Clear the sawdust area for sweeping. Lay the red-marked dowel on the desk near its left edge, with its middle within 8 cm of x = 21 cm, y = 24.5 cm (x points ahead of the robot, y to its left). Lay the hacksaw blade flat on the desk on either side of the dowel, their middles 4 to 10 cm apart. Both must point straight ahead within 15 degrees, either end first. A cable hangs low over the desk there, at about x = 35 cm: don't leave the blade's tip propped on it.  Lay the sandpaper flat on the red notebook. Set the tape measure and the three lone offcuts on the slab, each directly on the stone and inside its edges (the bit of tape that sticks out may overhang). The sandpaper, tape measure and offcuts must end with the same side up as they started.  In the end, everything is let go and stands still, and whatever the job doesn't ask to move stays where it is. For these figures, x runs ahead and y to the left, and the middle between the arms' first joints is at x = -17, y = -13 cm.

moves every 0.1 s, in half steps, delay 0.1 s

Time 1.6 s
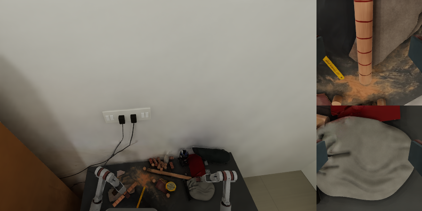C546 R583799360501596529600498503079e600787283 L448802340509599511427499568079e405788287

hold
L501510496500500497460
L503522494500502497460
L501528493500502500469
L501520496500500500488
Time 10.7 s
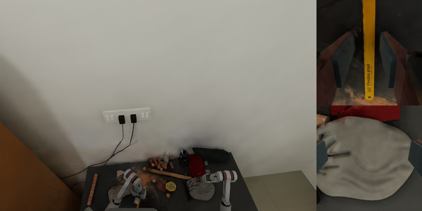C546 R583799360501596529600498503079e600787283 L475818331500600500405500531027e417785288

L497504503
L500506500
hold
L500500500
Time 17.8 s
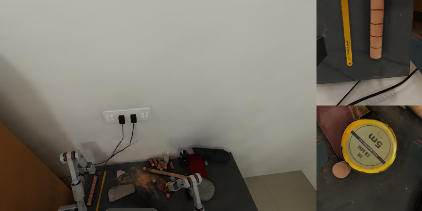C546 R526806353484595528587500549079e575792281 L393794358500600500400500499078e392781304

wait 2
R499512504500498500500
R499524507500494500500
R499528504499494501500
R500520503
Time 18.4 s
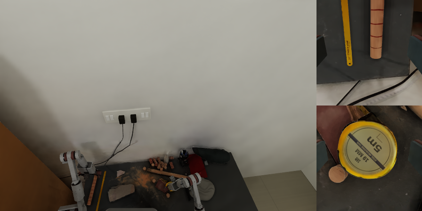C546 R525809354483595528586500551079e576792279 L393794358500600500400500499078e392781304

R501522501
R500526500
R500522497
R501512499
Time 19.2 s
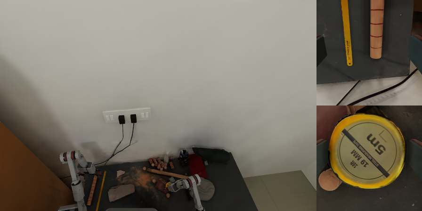C546 R525815354482595527585501552071e578792276 L393794358500600500400500499078e392781304

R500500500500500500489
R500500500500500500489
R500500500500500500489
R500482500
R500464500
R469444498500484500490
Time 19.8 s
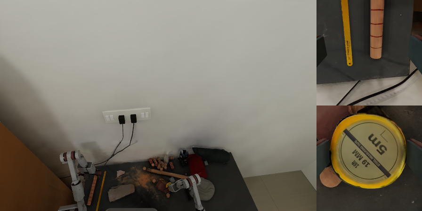C546 R526812353483595526585501552071e576792279 L393794358500600500400500499078e392781304

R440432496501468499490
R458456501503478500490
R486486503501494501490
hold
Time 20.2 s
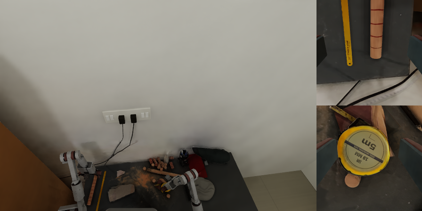C546 R518803353479595525577500564059e572790287 L393794358500600500400500499078e392781304

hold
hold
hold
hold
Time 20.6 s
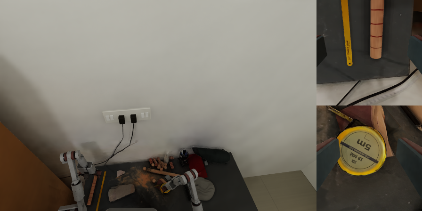C546 R518803353479595525577500564059e572790287 L393794358500600500400500499078e392781304

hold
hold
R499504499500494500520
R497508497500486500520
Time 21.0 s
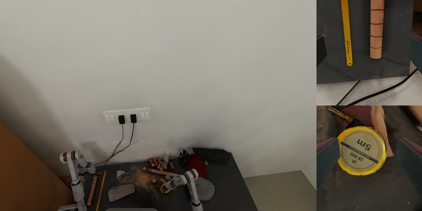C546 R518803353479595524576500565064e573790287 L393794358500600500400500499078e392781304

R497508497500486500514
R498508496500490500500
R498508496500490500500
R497506497500490500500
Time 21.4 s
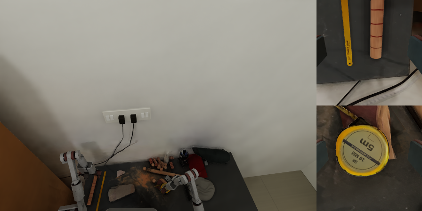C546 R517805352477595523569500572078e575790287 L393794358500600500400500499078e392781304

R497506497500490500500
R497506497500492500500
R499504499500492500500
R499504499500492500500
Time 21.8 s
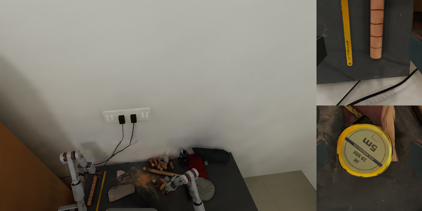C546 R516806351475595521564500577078e576790287 L393794358500600500400500499078e392781304

hold
R500504500500496500500
R499504499500494500500
R500504497500494500500
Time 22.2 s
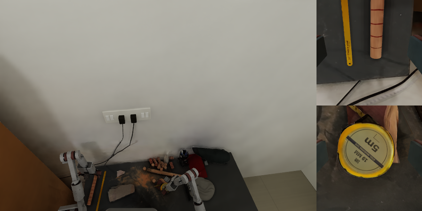C546 R516807351474595520561500579078e577790287 L393794358500600500400500499078e392781304

R500504497500492500500
R499506499500492500500
R499506499500494500500
R499504499500494500500
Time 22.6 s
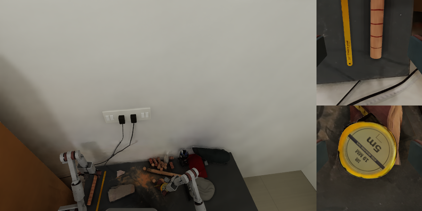C546 R516808351473595519557500582078e578790287 L393794358500600500400500499078e392781304

R499504499500494500500
R499502499
hold
hold
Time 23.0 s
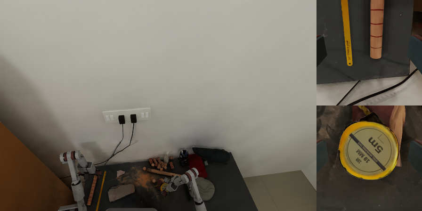C546 R516808351473595518554500584078e579790286 L393794358500600500400500499078e392781304

hold
R500506500
R500510500
R501512499
R501510499
R503510500
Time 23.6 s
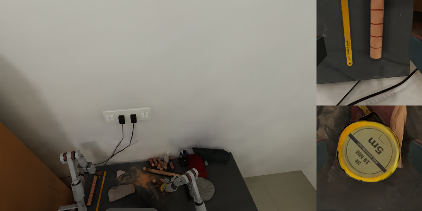C546 R516810351473594518554500584078e580790285 L393794358500600500400500499078e392781304

R501510499
R501508499
R500506500
R500506500
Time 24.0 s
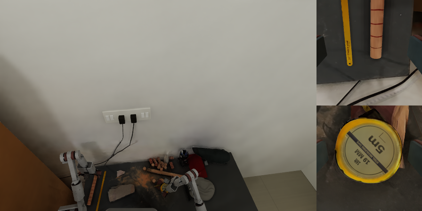C546 R516812351472594518554500584078e580791284 L393794358500600500400500499078e392781304

R500506500
R501506499
R501506499
R500506500
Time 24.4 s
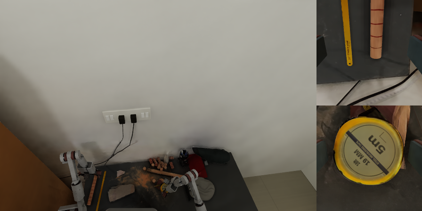C546 R516813351472594518554500584078e581791284 L393794358500600500400500499078e392781304

R500504500
R500504500
R501506501
R501504499
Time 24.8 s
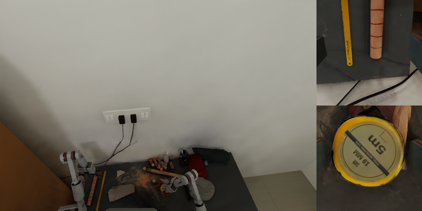C546 R516814351472594518554500584078e581791283 L393794358500600500400500499078e392781304

R501504499
R500504500
R500506500
R500504500499500499481
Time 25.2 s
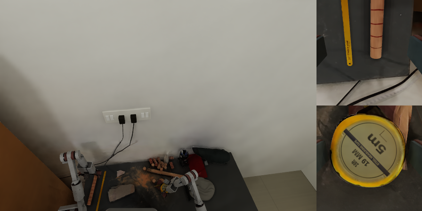C546 R516814351472594518554500584078e581791283 L393794358500600500400500499078e392781304

R500502500499500499481
R500500500501500499487
R500500500500500500489
R500500500500500500489
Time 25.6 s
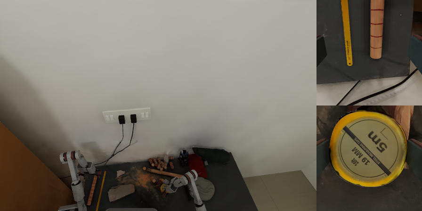C546 R516815350474595518554500584072e581791283 L393794358500600500400500499078e392781304

R500500500500500500489
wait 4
R500480500
R500462500
R467444500501484501490
R439432498501468501490
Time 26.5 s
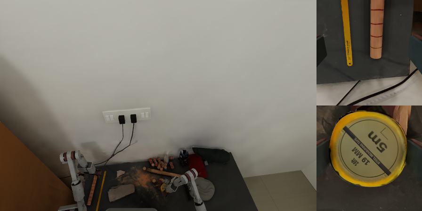C546 R514809350473595515551500586072e579790287 L393794358500600500400500499078e392781304

R458456501501478501490
R486486503501494501490
hold
hold
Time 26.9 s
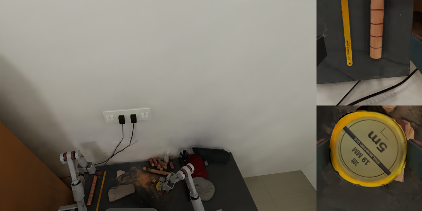C546 R508803350471595513542500591072e574788295 L393794358500600500400500499078e392781304

hold
R487500502e493498504
R449502507499494504490e472494515
R399504512496486507490e443486529
R356504514496482507490e418478541
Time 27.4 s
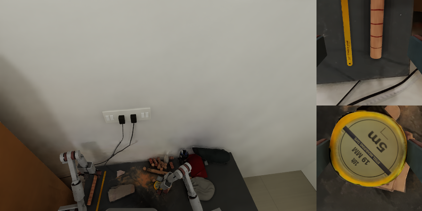C546 R498804351468594511538502593072e568786298 L393794358500600500400500499078e392781304

R326500507497478506490e401468547
R313500495497474503490e393458548
R310502484500474500490e388450544
R324502475503474497490e394446535
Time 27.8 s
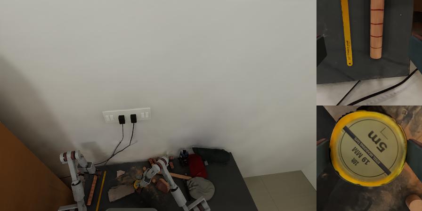C546 R460805351465593504521504598072e548778306 L393794358500600500400500499078e392781304

R345504470504476496490e405446526
R373504472507480496490e419450517
R410504476507486496490e439462509
R449502485504492496490e463476504
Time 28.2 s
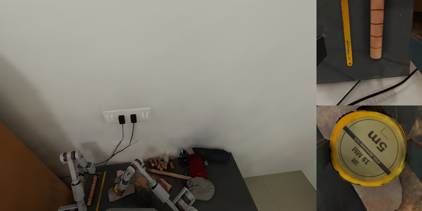C546 R433807345468595502507500600072e532769310 L393794358500600500400500499078e392781304

R480502492e485490502
R494500497
hold
hold
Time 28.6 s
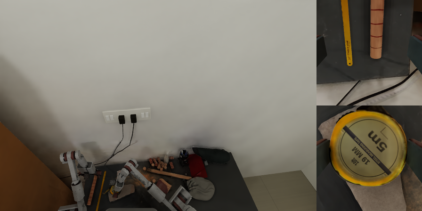C546 R431807344469595502506500600072e529767310 L393794358500600500400500499078e392781304

hold
R497506492
R495512482
R495510485
R498510493e521498522
R500512500e525496529
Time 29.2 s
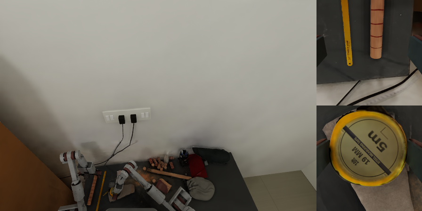C546 R429809341468595502506500600072e529768310 L393794358500600500400500499078e392781304

R504510507500500500514
R501502501499500501508
R500500500500500500507
hold
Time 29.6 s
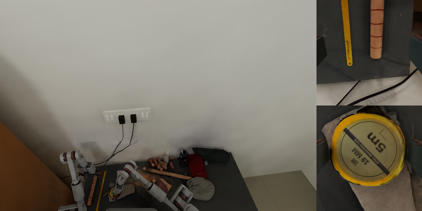C546 R430810342468595502506500600077e531767313 L393794358500600500400500499078e392781304

hold
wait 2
R500472500
R501446499
R518434522500504500460
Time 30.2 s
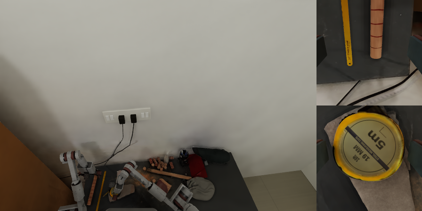C546 R431805342469595502506500600077e531765315 L393794358500600500400500499078e392781304

R538436541500508497460e522466556
R527462530501504499468e521476545
R509490514503500500487
hold
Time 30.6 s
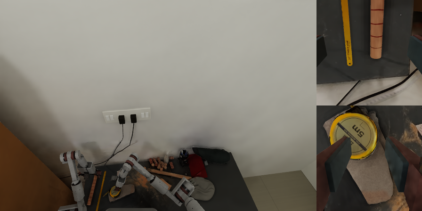C546 R435796347469595503509500600036e533762321 L393794358500600500400500499078e392781304

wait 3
R513504521e506502503
R551516575501504499500e527510506
R601532629500508497500e550518508
R645548655498510496500e565524509
